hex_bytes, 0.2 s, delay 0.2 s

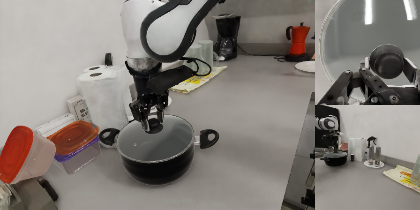R -51 313 504, 0 100 -1, -71 -1 -70, 53. Camera 457, -6 44 89, 99 12 0

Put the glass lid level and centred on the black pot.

8088036B88007F07FC000
